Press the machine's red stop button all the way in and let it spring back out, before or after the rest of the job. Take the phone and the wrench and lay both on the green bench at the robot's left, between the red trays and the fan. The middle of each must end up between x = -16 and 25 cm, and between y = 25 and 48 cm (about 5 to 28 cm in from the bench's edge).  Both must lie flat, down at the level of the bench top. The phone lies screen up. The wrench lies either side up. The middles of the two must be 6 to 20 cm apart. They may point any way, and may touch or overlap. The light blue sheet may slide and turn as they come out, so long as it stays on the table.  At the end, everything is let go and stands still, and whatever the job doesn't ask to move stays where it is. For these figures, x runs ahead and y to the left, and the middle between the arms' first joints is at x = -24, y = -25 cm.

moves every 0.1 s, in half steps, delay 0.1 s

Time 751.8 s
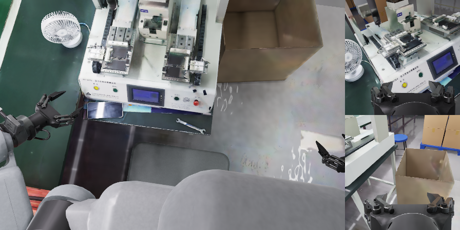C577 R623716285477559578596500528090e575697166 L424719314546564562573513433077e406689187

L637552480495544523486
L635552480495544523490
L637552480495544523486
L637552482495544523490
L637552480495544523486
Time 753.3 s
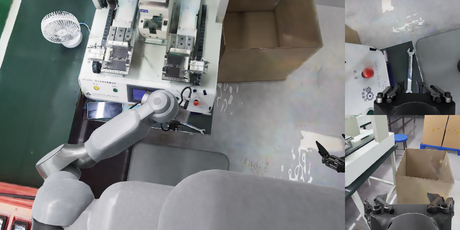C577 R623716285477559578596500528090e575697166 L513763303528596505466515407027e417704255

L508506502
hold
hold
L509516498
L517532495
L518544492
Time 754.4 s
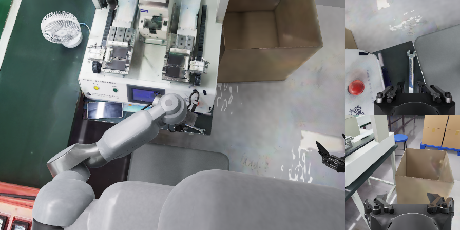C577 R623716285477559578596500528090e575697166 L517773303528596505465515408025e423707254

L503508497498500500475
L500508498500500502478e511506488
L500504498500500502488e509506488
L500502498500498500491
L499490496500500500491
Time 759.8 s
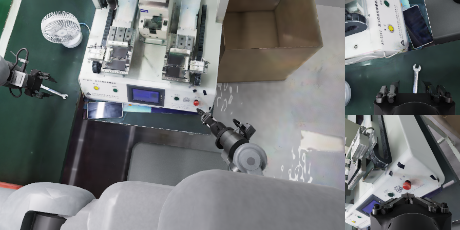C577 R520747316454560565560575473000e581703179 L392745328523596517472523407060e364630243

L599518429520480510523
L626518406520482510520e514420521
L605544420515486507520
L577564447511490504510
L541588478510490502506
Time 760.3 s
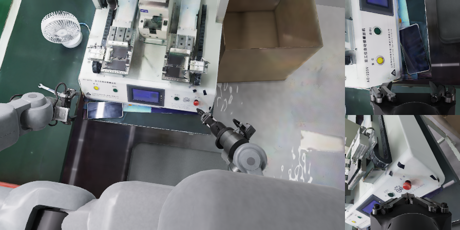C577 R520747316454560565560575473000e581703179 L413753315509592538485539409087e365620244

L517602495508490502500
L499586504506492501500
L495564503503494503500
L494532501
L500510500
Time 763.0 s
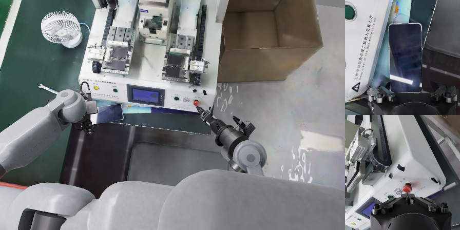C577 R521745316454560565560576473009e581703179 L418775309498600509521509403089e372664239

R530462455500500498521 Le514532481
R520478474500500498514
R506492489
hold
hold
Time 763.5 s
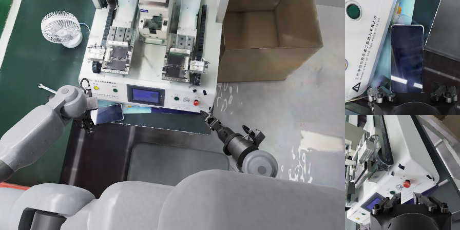C577 R525740310454560565560575473029e584699173 L419775309498600508523508403089e374670238

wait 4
L511500506500502500500
L520498512500504500500
L527496516502506498492
L525496518502504500492e518528504
L518496510500502500468e517528497
L511496506500500498472
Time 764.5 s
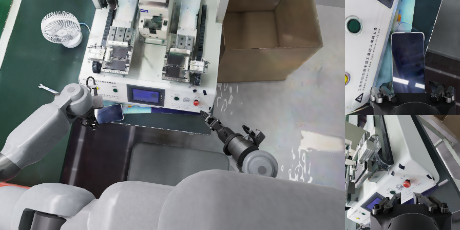C577 R525740310454560565560575473029e584699173 L424775312498600508519508402074e376673239

L499498504500500500481
L500500500500500500486
L500492498500504500486e505510487
L501484496500508500486e503508484
L505484495500528498490
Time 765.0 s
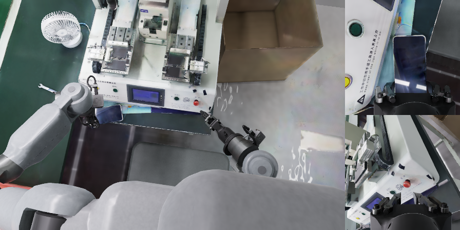C577 R525740310454560565560575473029e584699173 L423773311498600507517508402069e377674238

L503486497502546498490
L495464495502536500490
L497442493500520502490
L500440498500508500490
L504452501
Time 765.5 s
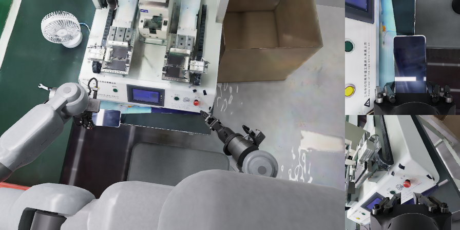C577 R525740310454560565560575473029e584699173 L423764310501600508492508401069e373667238

L500474500
L500490500
hold
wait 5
L500480500
L500460500
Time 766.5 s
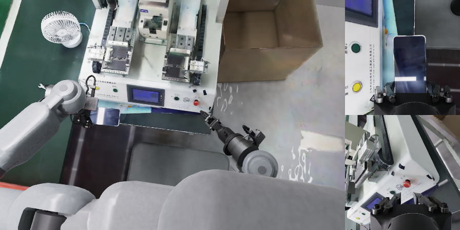C577 R525740310454560565560575473029e584699173 L423760309501600508492508401069e370662238

L491438504
L483426503
L438442501
L402466498498502502490
L366488496495500505490
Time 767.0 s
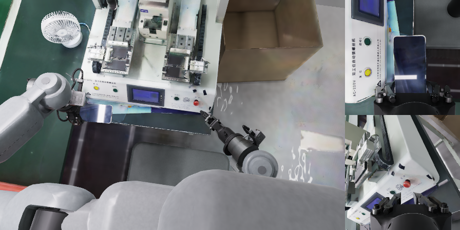C577 R525740310454560565560575473029e584699173 L413745309502600507491507401069e366649235

L355498498495500505490e500518431
L345504490496496501490e506544422
L345502496498494502490
L380512497
L408524499498496502490
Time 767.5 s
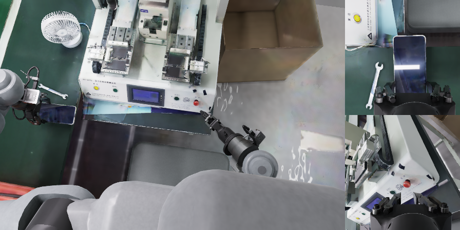C577 R525740310454560565560575473029e584699173 L379746309500600504490504401069e365645226

L446534497e496482518
L467538499
L484532497
L491524492
L496510499500500500517
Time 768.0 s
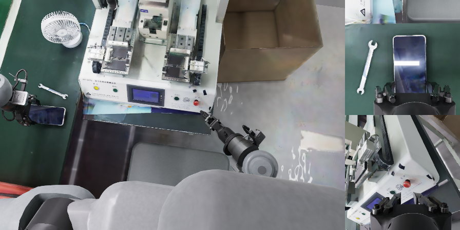C577 R525740310454560565560575473029e584699173 L372753308500600503491503400069e364642228

L498502500500500500517
L498500502500500500514
hold
L498488500
L498476498
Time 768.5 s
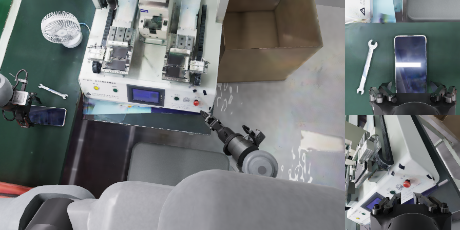C577 R525740310454560565560575473029e584699173 L371752309500600503491503400085e364643228

L502450500
L502430500
L501438504
L502458502
L500482498e497486497
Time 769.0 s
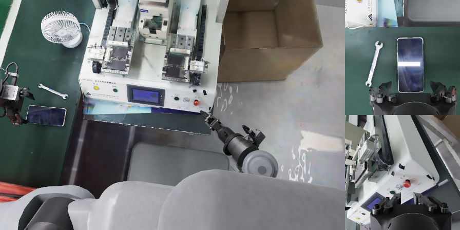C577 R525740310454560565560575473029e584699173 L371739309500600503491503400085e365645223

Le495482503
hold
hold
hold
hold
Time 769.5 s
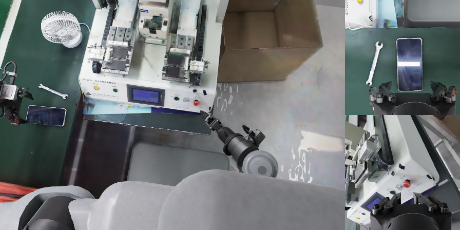C577 R525740310454560565560575473029e584699173 L371738308500600503491503400085e365644223

hold
hold
hold
hold
hold
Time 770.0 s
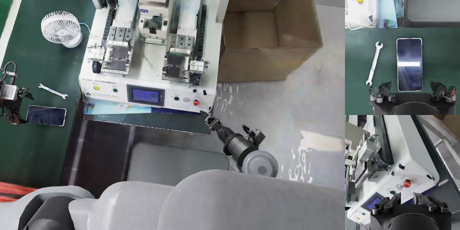C577 R525740310454560565560575473029e584699173 L371738308500600503491503400085e365644223

hold
hold
hold
hold
hold
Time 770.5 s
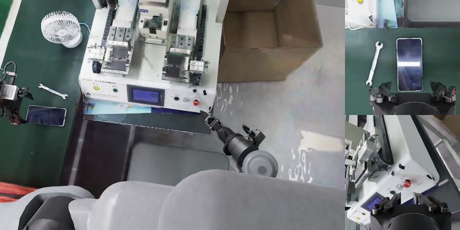C577 R525740310454560565560575473029e584699173 L371738308500600503491503400085e365644223

done
